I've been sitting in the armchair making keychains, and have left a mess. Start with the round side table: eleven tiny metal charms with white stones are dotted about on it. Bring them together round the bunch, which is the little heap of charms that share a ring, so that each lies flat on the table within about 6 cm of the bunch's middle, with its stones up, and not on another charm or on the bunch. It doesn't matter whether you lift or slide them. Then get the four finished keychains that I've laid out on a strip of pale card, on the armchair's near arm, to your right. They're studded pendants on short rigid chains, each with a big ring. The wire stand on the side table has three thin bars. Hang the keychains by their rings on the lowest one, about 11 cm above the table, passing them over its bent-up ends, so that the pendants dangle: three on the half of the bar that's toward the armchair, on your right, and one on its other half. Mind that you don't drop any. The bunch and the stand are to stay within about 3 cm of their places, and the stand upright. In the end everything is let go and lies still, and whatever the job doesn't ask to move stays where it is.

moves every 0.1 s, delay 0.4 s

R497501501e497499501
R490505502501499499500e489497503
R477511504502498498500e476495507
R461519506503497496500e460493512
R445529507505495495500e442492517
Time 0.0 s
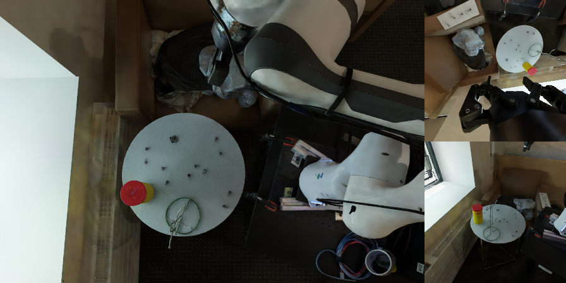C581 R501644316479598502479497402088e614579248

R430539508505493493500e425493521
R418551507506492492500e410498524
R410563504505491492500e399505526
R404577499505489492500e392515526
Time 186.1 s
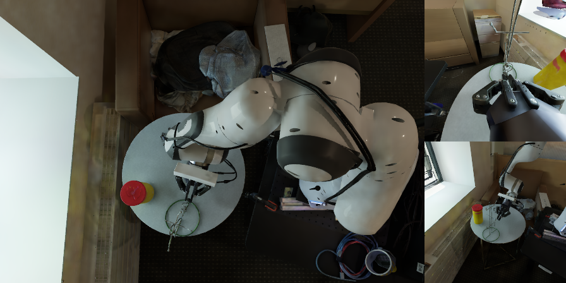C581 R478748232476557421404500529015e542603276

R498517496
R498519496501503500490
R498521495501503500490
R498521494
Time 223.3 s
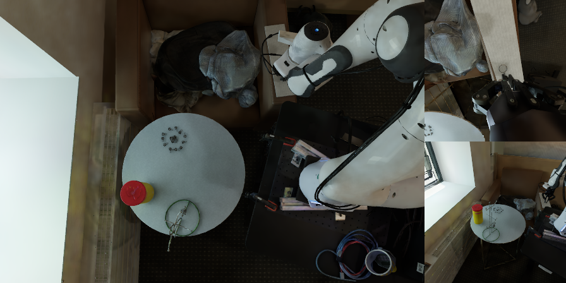C581 R572760357499600501598501481015e596599305

R467484460
R466486462
R465486464500502499490
R465485465
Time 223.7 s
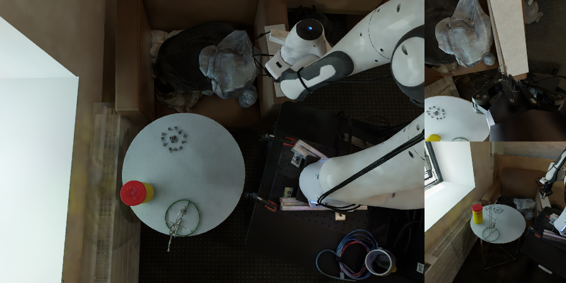C581 R561750347499600501599501484015e593591294

R465485466
R466485466
R466485465
R467485466
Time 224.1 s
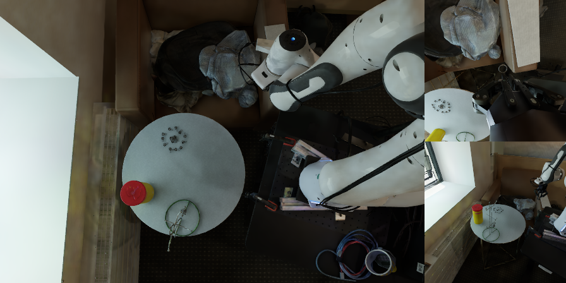C581 R548749338500600499599500484015e587589292

R468485464501503499490
R469486464
R471486463
R473486461
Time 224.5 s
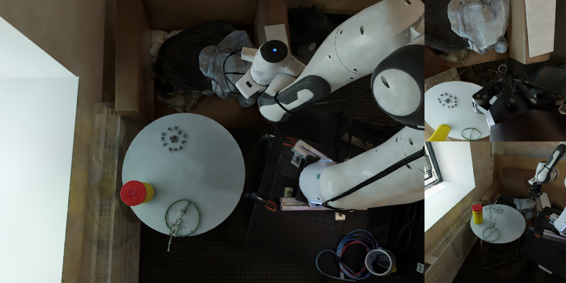C581 R536749330500600499599500484015e582589289

R475485460
R478485460
R481485458
R483485456
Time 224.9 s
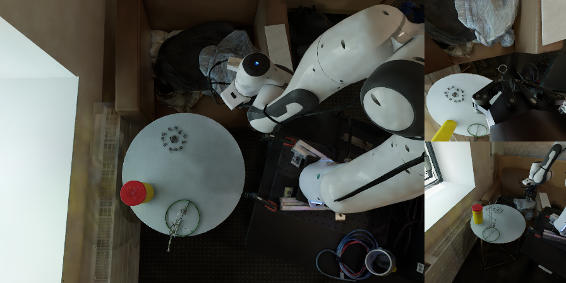C581 R524748320499600500598501482015e576588287

R485486456
R488486454
R490486453
R493486453
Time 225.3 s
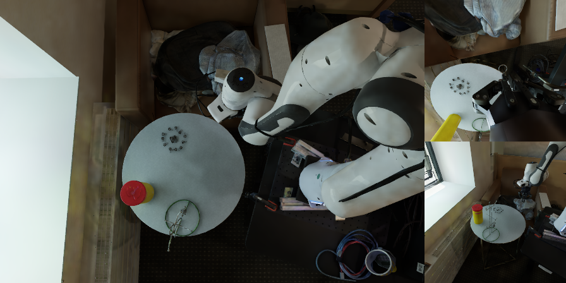C581 R514747309499600499598501482015e572588283

R496485453501502498490
R498485452502502499490
R500485453502502499490
R503486453502502499490
